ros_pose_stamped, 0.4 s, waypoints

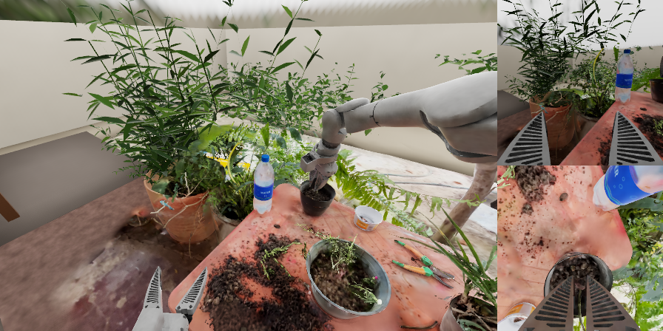R 716 -253 153, 25 -2 -97, 89 40 22, 19. L 357 209 137, 99 0 -14, 0 -100 0, 119. Base. Camera 49 24 685, 84 0 -54, 0 -100 0
right_pose: {position: {x: 0.7159, y: -0.2529, z: 0.1534}, orientation: {x: 0.544, y: 0.830, z: 0.060, w: 0.109}}
right_gripper: {position: 0.0186}
left_pose: {position: {x: 0.3572, y: 0.2086, z: 0.1368}, orientation: {x: 0.755, y: -0.001, z: 0.655, w: 0.001}}
left_gripper: {position: 0.1190}
base: {forward: 0.0000, left: 0.0000, turn_left: 0.000}

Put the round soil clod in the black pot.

right_pose: {position: {x: 0.7179, y: -0.2529, z: 0.1334}, orientation: {x: 0.546, y: 0.829, z: 0.062, w: 0.106}}
right_gripper: {position: 0.0170}
left_pose: {position: {x: 0.3576, y: 0.2086, z: 0.1361}, orientation: {x: 0.761, y: 0.000, z: 0.649, w: 0.001}}
